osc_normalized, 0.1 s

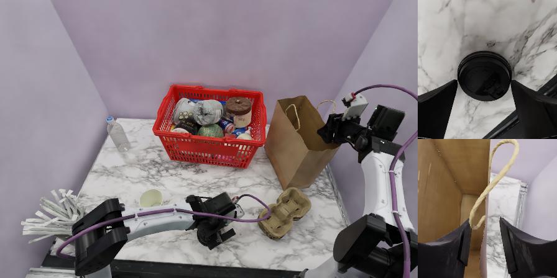R 476 -422 300, 89 22 -40, 26 -96 5, 45. L 188 -21 29, 16 -28 -95, -87 -50 0, 86. Camera -42 -24 833, 64 3 -76, 5 -100 1

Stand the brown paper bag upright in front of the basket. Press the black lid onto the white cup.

[-0.002, 0.000, 0.000, 0.000, 0.000, 0.000, -0.04, 0.000, 0.000, 0.000, 0.000, 0.000, 0.000, -1.00]
